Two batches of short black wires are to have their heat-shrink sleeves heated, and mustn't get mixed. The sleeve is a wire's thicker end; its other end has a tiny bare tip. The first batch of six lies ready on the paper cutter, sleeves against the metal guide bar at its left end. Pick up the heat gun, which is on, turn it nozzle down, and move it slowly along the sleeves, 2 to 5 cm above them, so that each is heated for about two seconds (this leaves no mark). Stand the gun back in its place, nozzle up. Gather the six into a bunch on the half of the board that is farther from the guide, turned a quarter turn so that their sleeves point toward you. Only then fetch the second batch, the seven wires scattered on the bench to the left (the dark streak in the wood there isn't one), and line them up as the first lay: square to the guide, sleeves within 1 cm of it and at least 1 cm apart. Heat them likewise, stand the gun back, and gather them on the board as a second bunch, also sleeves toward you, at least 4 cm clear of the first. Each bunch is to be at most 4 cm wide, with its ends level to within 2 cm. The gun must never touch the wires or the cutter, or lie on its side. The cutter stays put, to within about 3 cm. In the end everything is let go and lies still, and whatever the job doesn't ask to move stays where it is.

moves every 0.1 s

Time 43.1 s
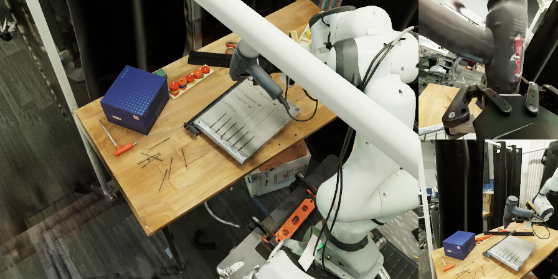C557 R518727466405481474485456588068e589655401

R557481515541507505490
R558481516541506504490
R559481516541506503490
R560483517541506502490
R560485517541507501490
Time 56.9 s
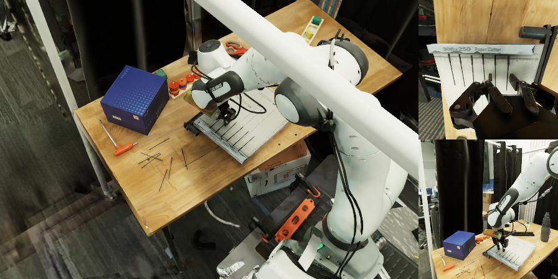C557 R507795459511599490430515570040e556658388

R494513503
R500500500500500500500
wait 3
R501501498501500501500
R501504496501500502500
R504505493
R507506491
R509507489
R510508488
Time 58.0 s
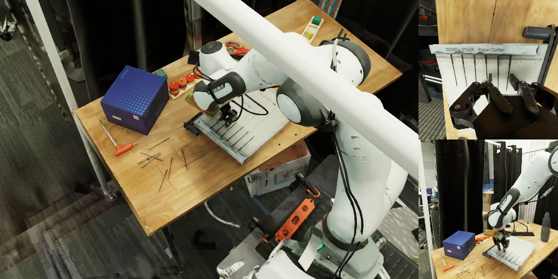C557 R509795457510599490430514570040e557657388

R511507487
R512507487
R513506487
R513507487
R513507488
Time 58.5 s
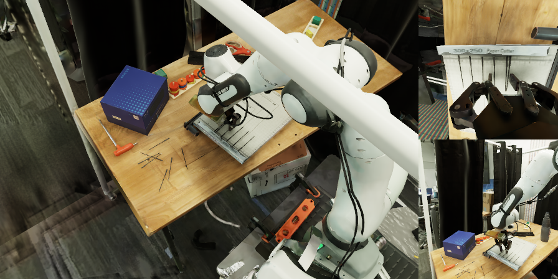C557 R512795453510599490431514571040e559655386

R513506488
R514508488
R514507489
R514508489
R515509488
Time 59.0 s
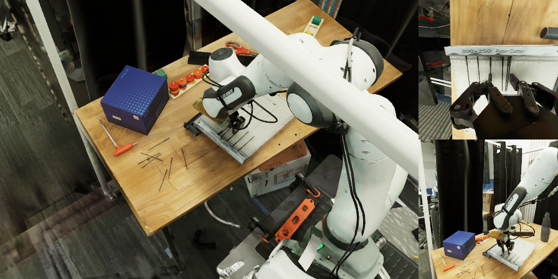C557 R515795450509599490431514571040e561653384

R515510488
R515512488
R516512487
R517512487
R517511486
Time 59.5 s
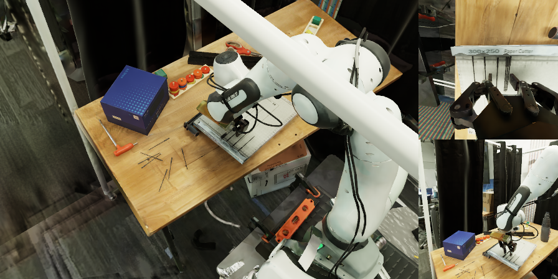C557 R518795447508599490431513571040e564651382

R518512486
R518513486
R518512486
R518512486
R518511485
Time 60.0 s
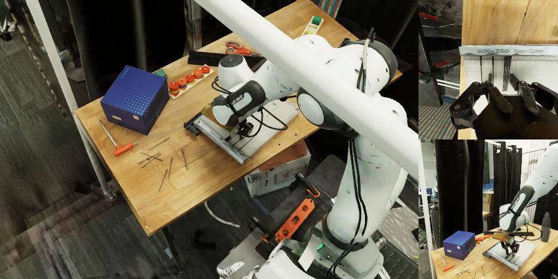C557 R521795444508599491431512571040e566649381

R518509486
R518510485
R518512486
R517513486
R517513486
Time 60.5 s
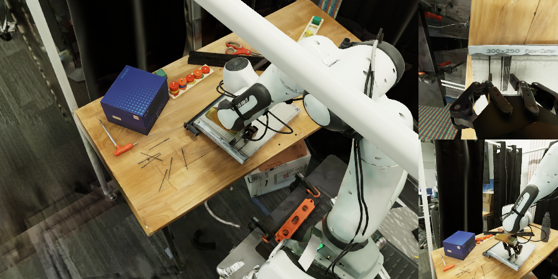C557 R524795441508599491430512571040e568648379

R518512486
R516514487
R516516488502499501500
R515517488504499502500
R515516489503499501500
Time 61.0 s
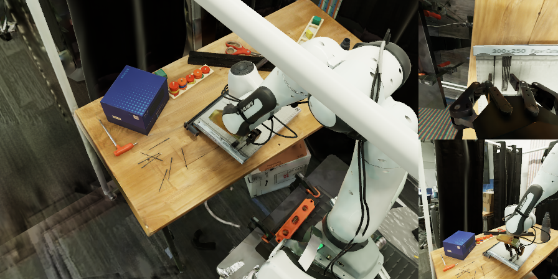C557 R527796439506600494430509571040e570647377

R516515487503500502500
R517515487503500502500
R517515487504500503500
R517514486505500504500
R516514487503500502500
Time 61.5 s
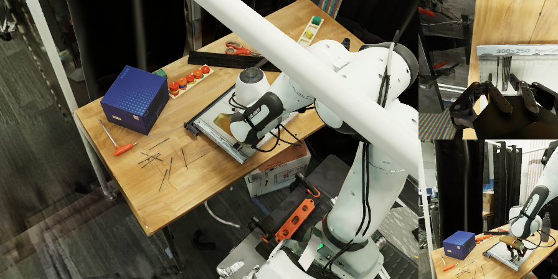C557 R528796438501600499430501571040e572645375

R515512488
R513512490
R511512493
R500500500500500500500
hold
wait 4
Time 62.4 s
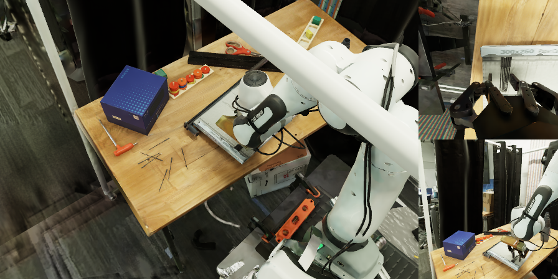C557 R529796436499600500430499571040e574645374

hold
hold
hold
R501500501500500500491
R500501500500500499491
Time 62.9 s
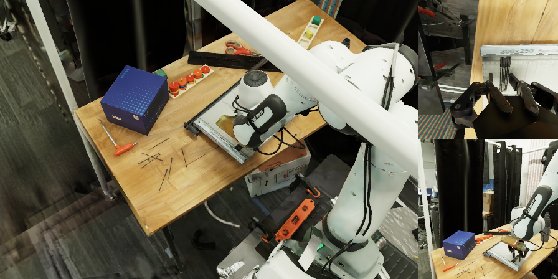C557 R529796436499600500430499571038e574645374

R500501500500499499484
R500500500500500500500
R500500500500500500504
R501500500500500500509
R501500500500500500506
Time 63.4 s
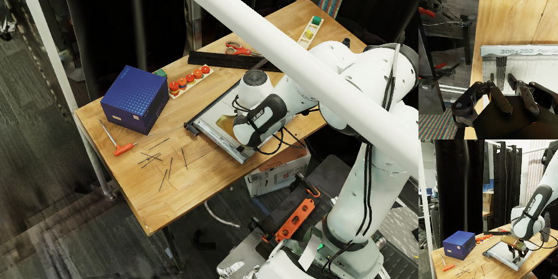C557 R529796436499600500430499571032e574645374

hold
R500502500
R500503499
R500503499500499499492
R500502499500499499492
R500502500500500499485
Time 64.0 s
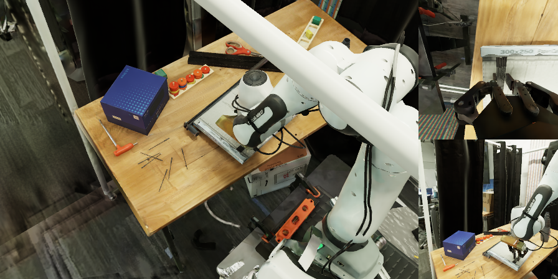C557 R529796436499600500430499571022e574645374

R501501500500500499492
R501502500500500499493
R501502500
R501502500
R501502500
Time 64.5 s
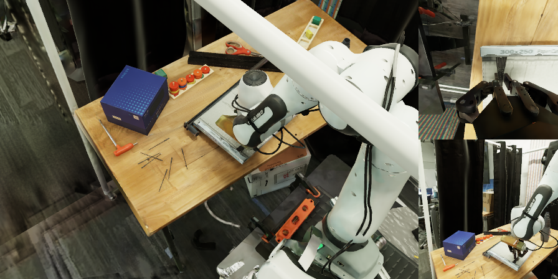C557 R529796436500600500430499571014e574645374

R501502500
R501502500
R501502499
R501502499
R501502501499492500500
R500502503499485500500
R499503504499478500500
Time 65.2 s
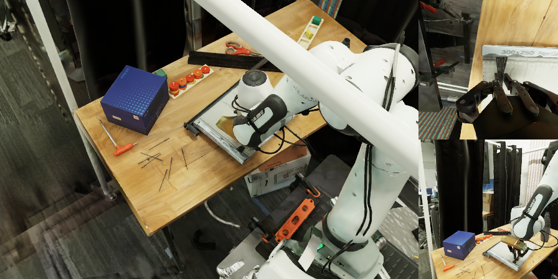C557 R529796436500600500424500566014e574645374

R498504506500475500500
R497506507500474500500
R495508508500473500500
R494509508500473500500
R493510507500473500500
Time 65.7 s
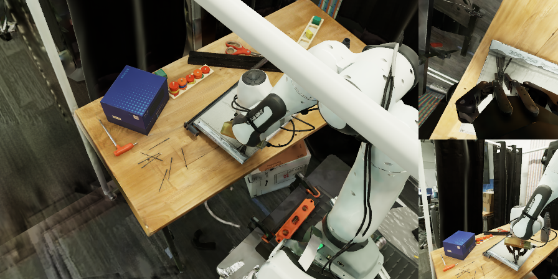C557 R528796437500600500409500542014e574645374

R492510506500473500500
R492509506500473500500
R491510505500472500500
R491508504500472500500
R490510503499472500500
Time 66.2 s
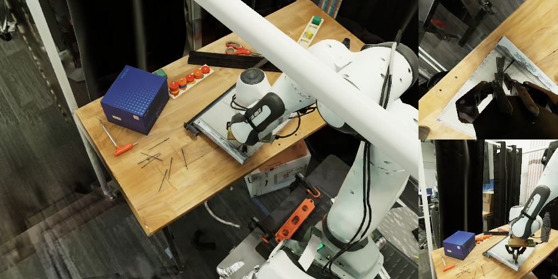C557 R527795439500600501400500508014e573645375

R489510502499472500500
R489511501499472500500
R489510499499472500500
R489509498499472500500
R489509497499472500500
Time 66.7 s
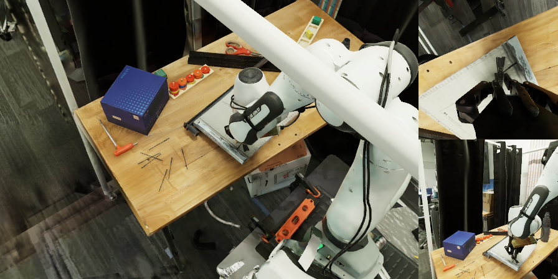C557 R525795440500600501402500478014e573646376

R491509497499472500500
R492509497499472500500
R495509498499472500500
R498510499499472500500
R503511502499472500500
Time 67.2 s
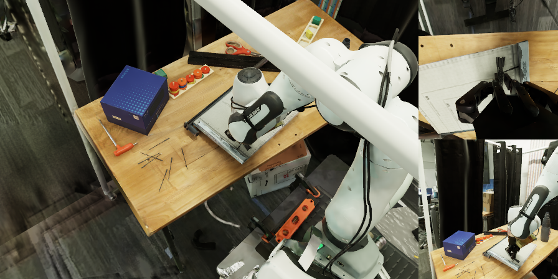C557 R524795440500600501415501448014e573646377

R506513506499472500500
R510513509499480500500
R513513512499488500500
R515514514499493500500
R516514515499496500500
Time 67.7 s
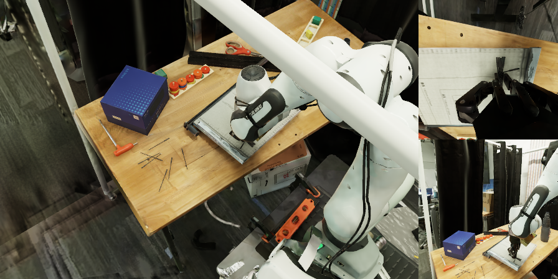C557 R527795442500600501428501430014e574646378

R515510516499497500500
R518512519499497500500e499506517
R521512522
R520513522e499507519
R521515524
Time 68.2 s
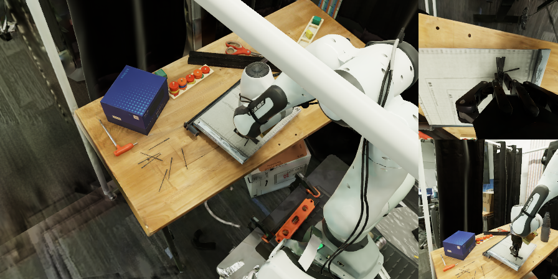C557 R530795445501600501429501430014e575646379

R519517522e498509522
R520514524e500508521
R522515528
R520517525
R514518520
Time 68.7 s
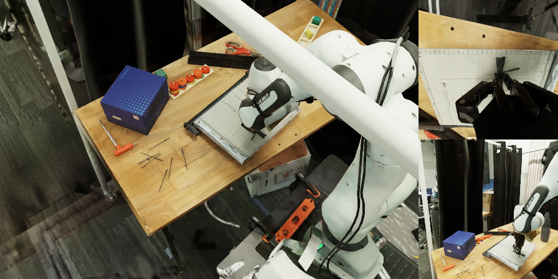C557 R537795451501600501429502430014e576646381

R512515517e496509519
R513514519
R515512520
R517509522e501507517
R520510525
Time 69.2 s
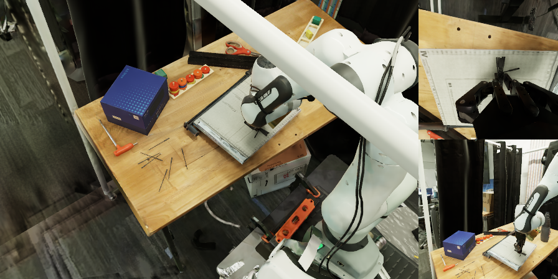C557 R539795453501600501429502429014e577647382

R519512525e500509521
R521514528
R518515525
R514517520
R511514517
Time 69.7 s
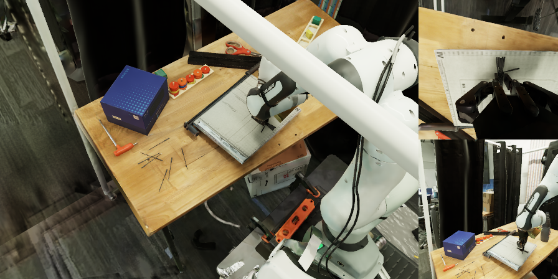C557 R546796459502600501429502429014e578647384

R511515519e498511521
R513516521
R512514518
R510515515
R508517514e497511520
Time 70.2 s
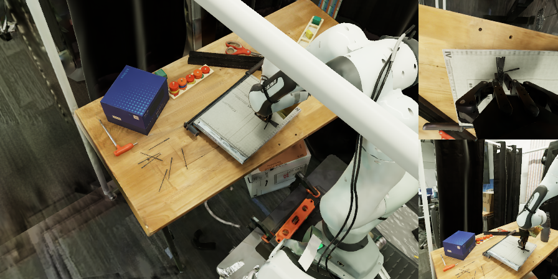C557 R549796463502600501430502429014e579648386

R510518516
R509519514
R506519510
R504521510e496511520
R504520510
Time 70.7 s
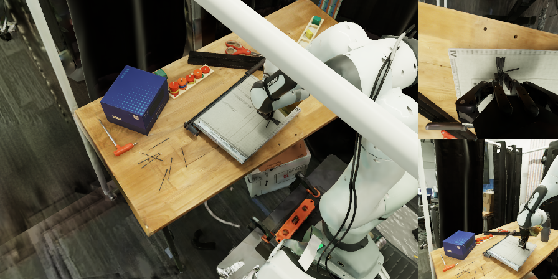C557 R551796465502600501430502429014e579648386

R504517508
R500500500500500500500
hold
hold
hold
hold
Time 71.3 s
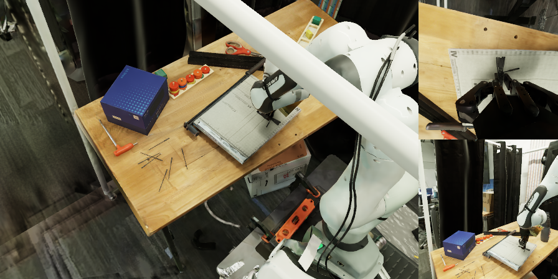C557 R551796465502600501430502429014e579648386

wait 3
R500499500
R500497500
R500497500
R500497500
R499496500500500500508
R499496500500500500508
R499496501500500500507
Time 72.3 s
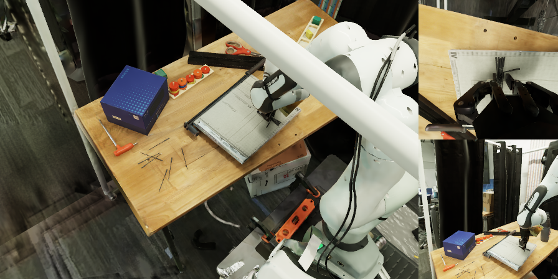C557 R551795464502600500430502429022e579648386

R499496502
R499492502
R499489502
R498491498500516502500
R497493494500533503500
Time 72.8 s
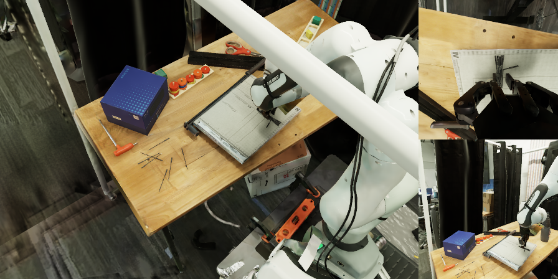C557 R551793465502600501424502434022e580647384

R497497489500545503500
R496499485500551502500
R495501483500554502500
R495500483500555502500
R496500484500556502500
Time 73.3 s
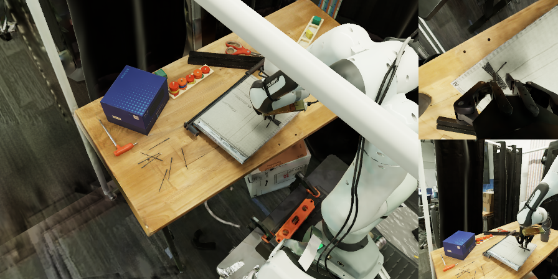C557 R550792461501600500400501493022e579646382

R496500484501556502500
R497503486501548502500
R497505487501540501500
R498505491501526501500
R499504495501515501500
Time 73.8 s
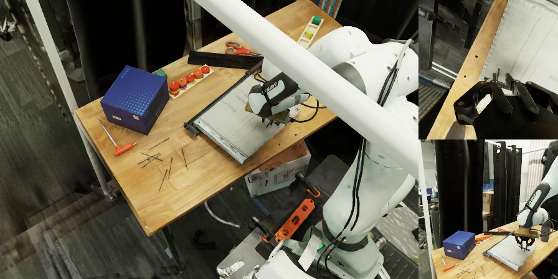C557 R549792457501600499409502542022e579645380

R500503498502507502500
R501502499502504502500
R501502499502502502500
R500502499
R500502499
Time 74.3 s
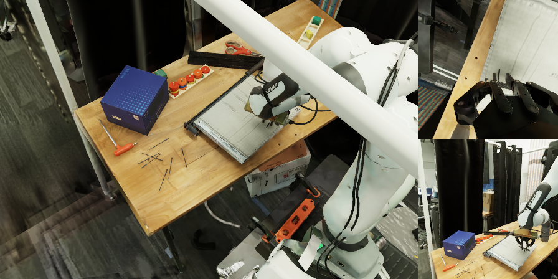C557 R549793456501600500412501547022e579645380

R499501499
hold
hold
hold
hold
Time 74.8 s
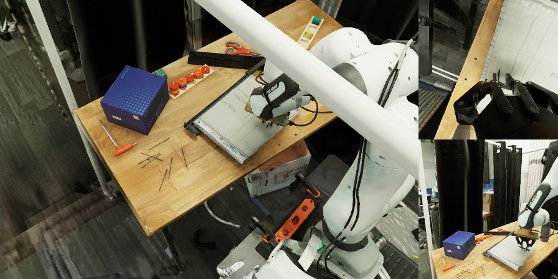C557 R549793456500600501413499549022e579645379

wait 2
R500503498
R500505497499500500500
R500507497
R500507497
R499508499
R499508500
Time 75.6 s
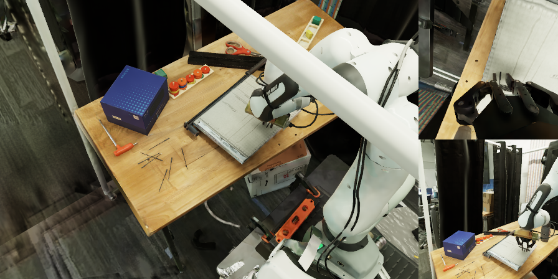C557 R549794455499600500413499549022e579645379

R500508501
R500509502
R500509502
R500510503
R500511503
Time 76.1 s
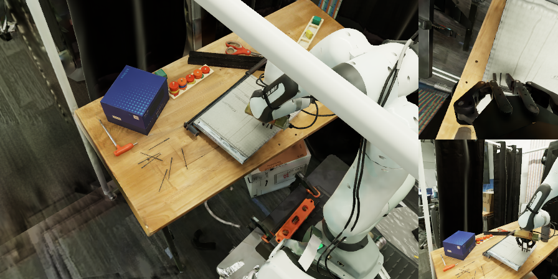C557 R549794454499600500413499549022e579645380

R500511503
R500511503
R500511503
R500511503
R500511503
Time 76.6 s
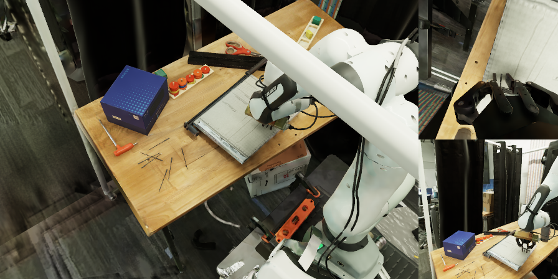C557 R549796454499600500413499549022e578646381

R500510503
R500510503
R500510503
R500510503
R500510503
R500510503
R500500500500500500500
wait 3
R500500500500500500478
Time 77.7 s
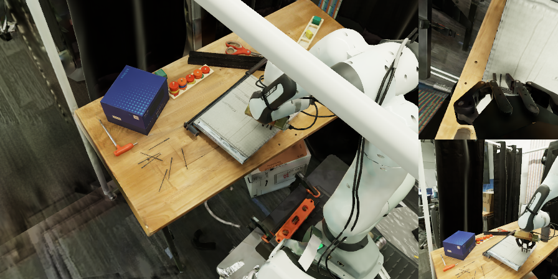C557 R548796454499600501413499549021e578646381

R500500500500500500478
R500500500500500500481
R501501500500500500491
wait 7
R500497497500497499498
R499494494499494498498
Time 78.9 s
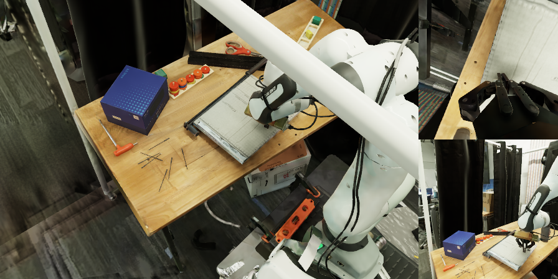C557 R548796454499600501413498548002e578646381

R497493491500485498498
R497493489500476498498
R497493487500470498498
R498493487500467499498
R499493487500466499498
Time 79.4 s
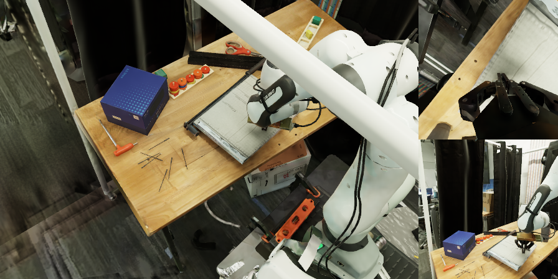C557 R545796451499600500402499520002e578646380

R500494488500465499498
R501495490500470499498
R501497491501476499498
R502497494501484499498
R503497495501491499498
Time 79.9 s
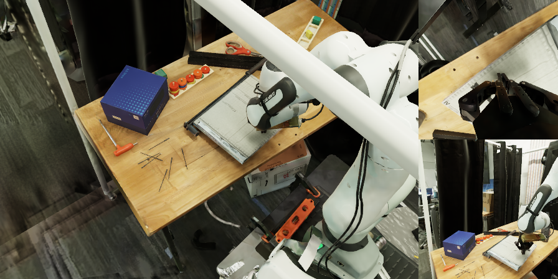C557 R544796449499600500401499489002e578645379

R504497496500495499498
R504497496500497499498
R504497497
R504497497
R504497497
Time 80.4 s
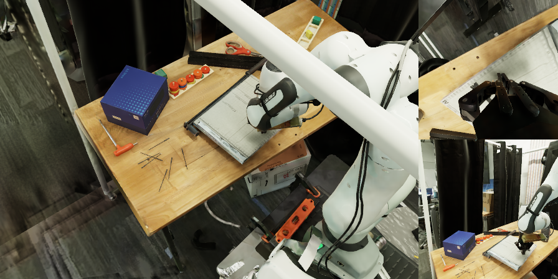C557 R544796449499600500401499487002e579645378

R504497497
R503497499
R501497500
R500497501
R499497502
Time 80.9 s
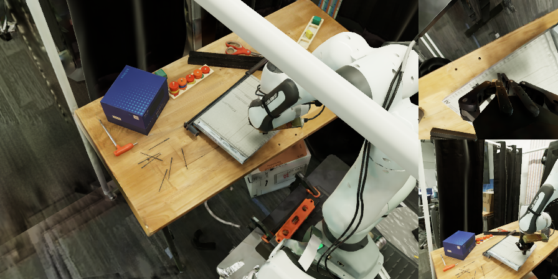C557 R545795448500600500401500485002e579645378

R499498501
R499498501
hold
hold
hold
